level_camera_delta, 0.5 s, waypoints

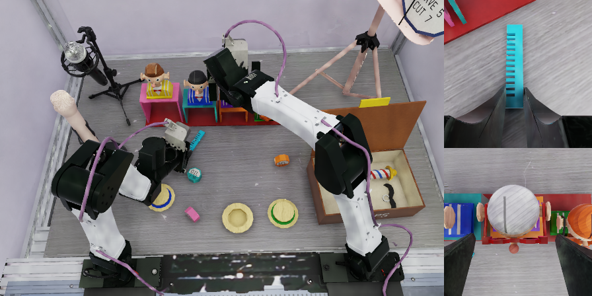R 1 791 632, -2 62 78, 100 1 1, 86. L -143 936 518, 45 41 80, 87 1 -50, 18. Camera 957, -3 87 49, 100 4 0

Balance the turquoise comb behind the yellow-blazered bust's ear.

R534426450501500501501 L499464501509499500482
